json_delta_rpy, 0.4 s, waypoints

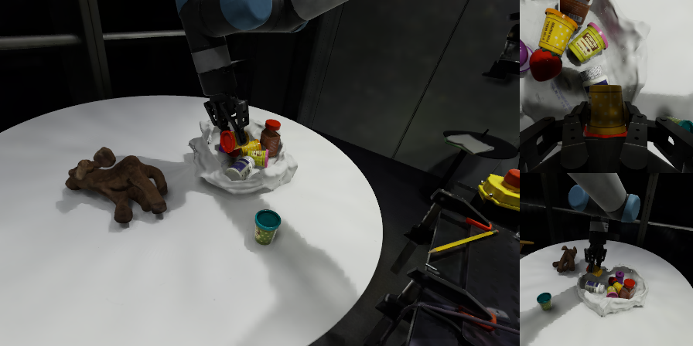R 658 41 117, -36 -12 -92, -93 13 35, 42. Camera 280 486 420, 45 -70 -56, -77 -62 15

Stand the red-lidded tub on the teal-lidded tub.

{"arm": {"position": {"x": -53.5, "y": 23.5, "z": 17.2}, "rotation": {"roll": 10.4, "pitch": 15.9, "yaw": 49.6}, "grip": 0.02}}
